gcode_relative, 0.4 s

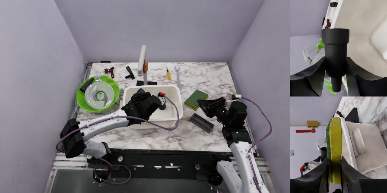R 272 -195 255, 85 44 -29, -15 -33 -93, 13. L 294 136 223, 89 9 -45, -38 -40 -84, 37. Camera -162 30 974, 53 8 -85, 10 -99 -3

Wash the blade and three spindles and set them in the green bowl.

T1 G91 G1 X0.9 Y-0.1 Z1.7 A0.3 B-0.2 C-0.2 S0.0
T2 G91 G1 X46.9 Y-34.5 Z2.1 A-0.1 B-0.5 C-0.5 S0.0
